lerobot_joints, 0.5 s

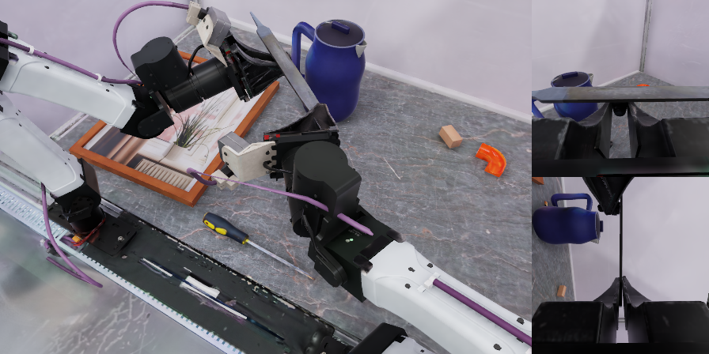R joints 68 52 32 19 32 -90, 225 -67 300, 81 58 0, 0 0 100, 4. L joints -37 75 31 60 3 -1, 322 48 285, 73 -62 29, -65 -76 2, 19. Camera -205 -227 716, 54 31 -78, 50 -87 0
{"right_j1.pos": 67.6, "right_j2.pos": 51.7, "right_j3.pos": 32.1, "right_j4.pos": 19.5, "right_j5.pos": 32.5, "right_j6.pos": -90.4, "right_grip.pos": 5, "left_j1.pos": -37.4, "left_j2.pos": 74.8, "left_j3.pos": 31.3, "left_j4.pos": 60.2, "left_j5.pos": 2.8, "left_j6.pos": -1.4, "left_grip.pos": 22}

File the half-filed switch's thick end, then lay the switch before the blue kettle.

{"right_j1.pos": 67.8, "right_j2.pos": 51.4, "right_j3.pos": 32.3, "right_j4.pos": 18.9, "right_j5.pos": 33.2, "right_j6.pos": -90.4, "right_grip.pos": 0, "left_j1.pos": -45.8, "left_j2.pos": 74.3, "left_j3.pos": 31.0, "left_j4.pos": 60.4, "left_j5.pos": -0.4, "left_j6.pos": 5.3, "left_grip.pos": 0}
